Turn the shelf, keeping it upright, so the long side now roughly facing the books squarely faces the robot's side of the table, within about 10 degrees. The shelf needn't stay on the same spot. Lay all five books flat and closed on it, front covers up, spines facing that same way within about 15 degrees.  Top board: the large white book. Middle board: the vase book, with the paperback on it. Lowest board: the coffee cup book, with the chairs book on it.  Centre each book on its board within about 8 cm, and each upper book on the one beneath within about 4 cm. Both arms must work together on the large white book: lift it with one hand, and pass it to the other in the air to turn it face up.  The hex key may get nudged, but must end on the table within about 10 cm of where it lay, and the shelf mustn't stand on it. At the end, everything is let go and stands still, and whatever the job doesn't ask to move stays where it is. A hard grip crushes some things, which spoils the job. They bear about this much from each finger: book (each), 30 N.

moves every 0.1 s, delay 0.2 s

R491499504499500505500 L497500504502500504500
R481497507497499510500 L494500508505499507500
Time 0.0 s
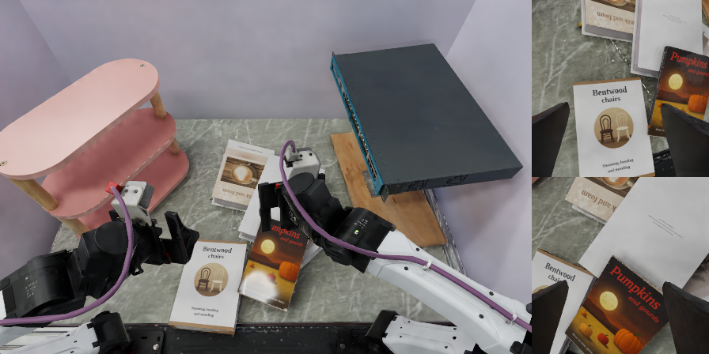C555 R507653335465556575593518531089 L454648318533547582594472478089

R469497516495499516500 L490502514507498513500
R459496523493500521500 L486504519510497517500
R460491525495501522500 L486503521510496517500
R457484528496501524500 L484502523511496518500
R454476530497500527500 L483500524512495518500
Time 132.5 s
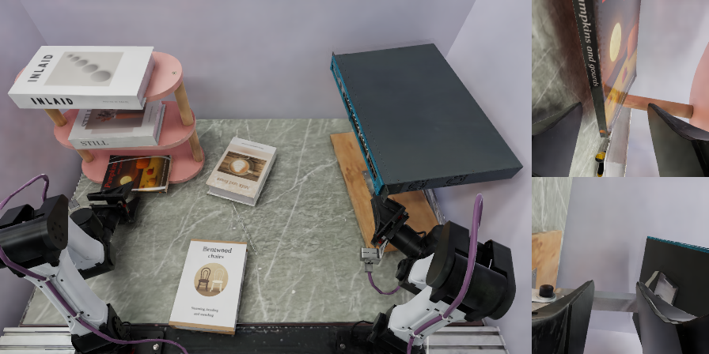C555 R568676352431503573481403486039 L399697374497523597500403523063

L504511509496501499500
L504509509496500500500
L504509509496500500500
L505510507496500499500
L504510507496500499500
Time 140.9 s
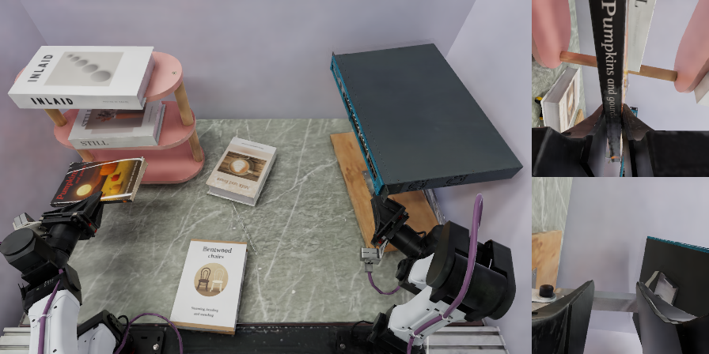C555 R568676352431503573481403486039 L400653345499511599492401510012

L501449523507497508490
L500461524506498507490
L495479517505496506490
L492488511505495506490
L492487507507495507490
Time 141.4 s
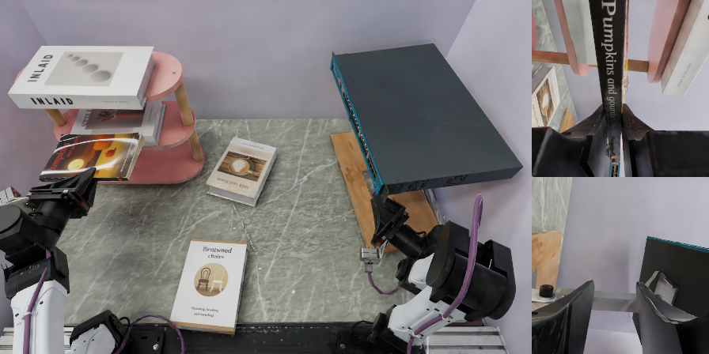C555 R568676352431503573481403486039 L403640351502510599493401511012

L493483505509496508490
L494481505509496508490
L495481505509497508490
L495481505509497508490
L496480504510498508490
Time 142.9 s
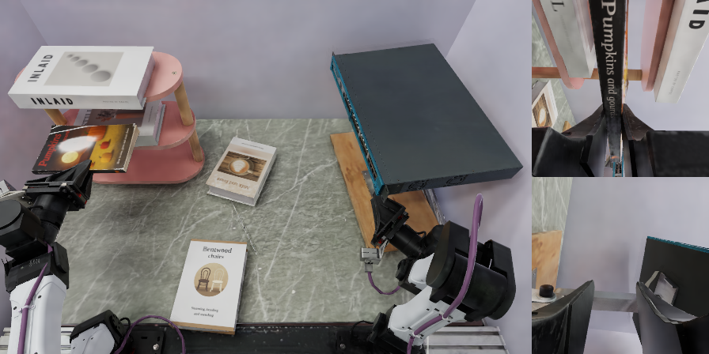C555 R568676352431503573481403486039 L401637352497504600499400504012

L500502500
L500502500
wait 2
L500502500
hold
L498498507502499500490
L496494514504499501490
L496494528505499500490
L495492538506499501490
L496487535508499501490
L496487536508499502490
L496487537508499502490
L497487537508500501490
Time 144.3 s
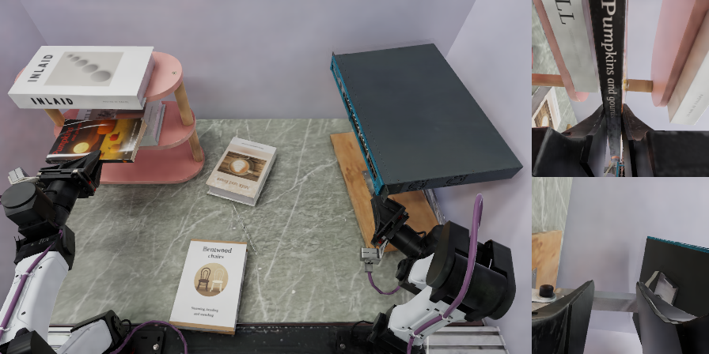C555 R568676352431503573481403486039 L401642365498507600498400507012

L498492534507500501490
L498495526506500501490
L498494521506500501490
L499490514507500501490
L499491510506500500490
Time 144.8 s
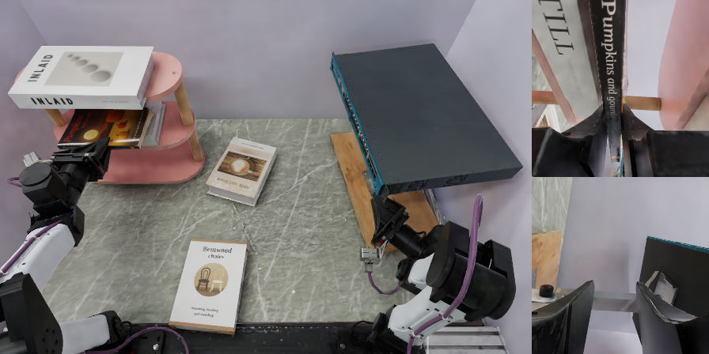C555 R568676352431503573481403486039 L401646378499507600499400507012

L500493506506500500490
L500495505505500500490
L500497505504500500490
L500497503503500499490
L500499503
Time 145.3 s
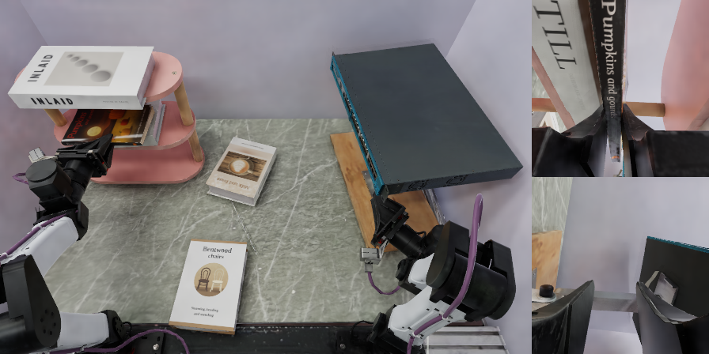C555 R568676352431503573481403486039 L400647381500505600499400505012

L501502503
L501504503501500498490
L501503502
L501503500
L501502499
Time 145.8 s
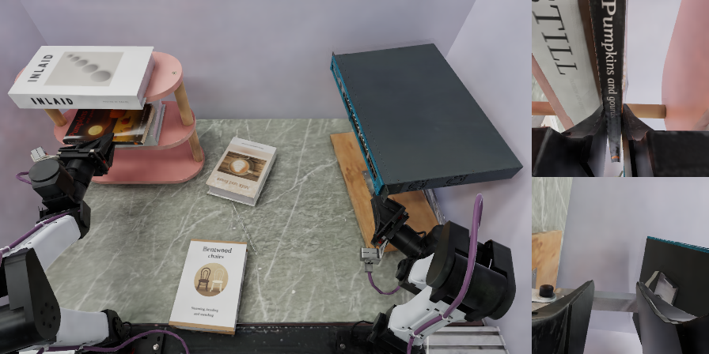C555 R568676352431503573481403486039 L401648382500504600500400504012

L500502499
L500502499
L501502499
L500502499
L500503499
L501503499
L501503499
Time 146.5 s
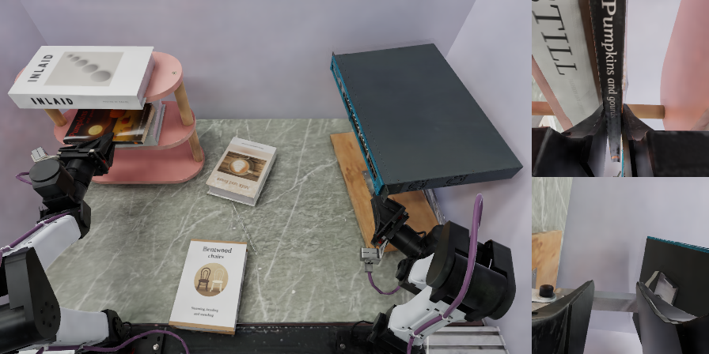C555 R568676352431503573481403486039 L401647382500503600498400503012

L500504499
L501504499
L501504499
L501504499499500501514
L500504499
L500506499499500501514
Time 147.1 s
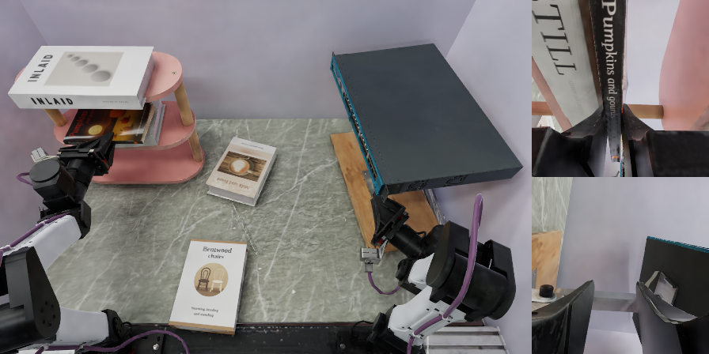C555 R568676352431503573481403486039 L401647382500503600498400503012

L500509499
L500509499498500500517
L499509500497500500516
L499507500497500500526
L499509500496500499515
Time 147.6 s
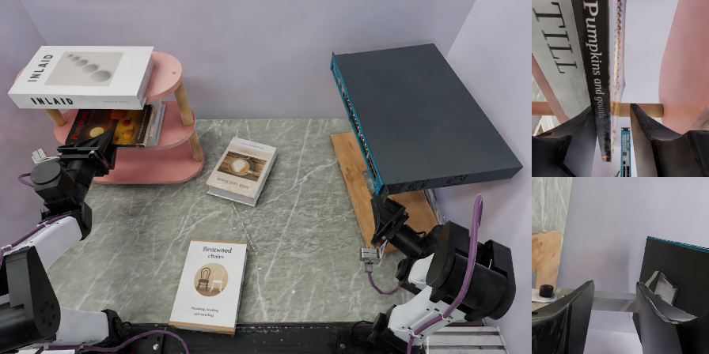C555 R568676352431503573481403486039 L401647382500500600499400500041

L499510500496500499516
L499510500496500499506
L499509500496500499510
L499509500496500499506
L499509500496500499500
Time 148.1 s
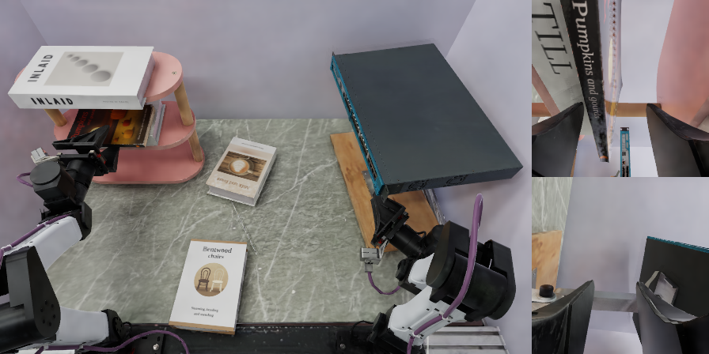C555 R568676352431503573481403486039 L401647382500500600499400500063

L499507500497500500500
L499505500
L499503500
L500502497
L500501493499500500500
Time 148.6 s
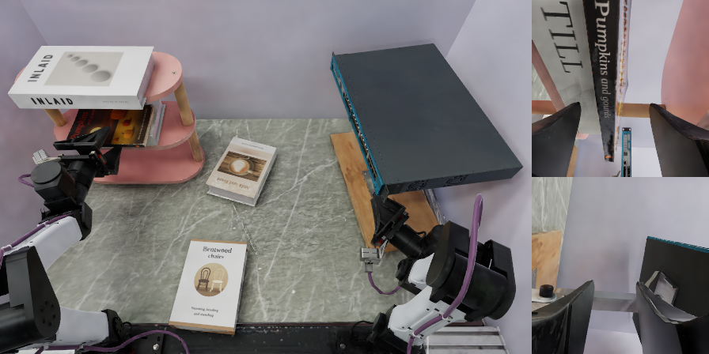C555 R568676352431503573481403486039 L401649382500503600498400503067

L501502484
L502500478
L502494479
L501488480503501502500
L501488483503501502500
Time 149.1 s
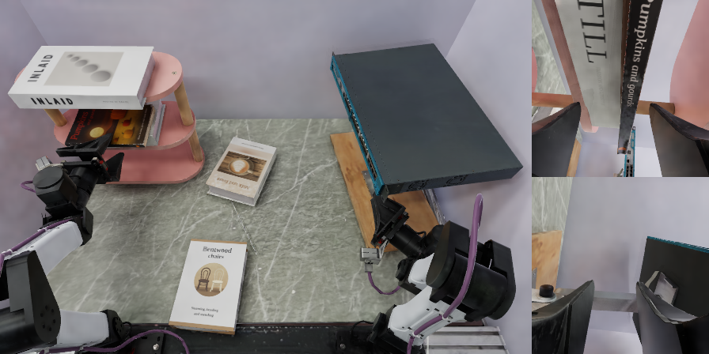C555 R568676352431503573481403486039 L401652378499508600496400508067

L501493483
L502494484
L502493486
L501493486503501502500
L500492487503500502500
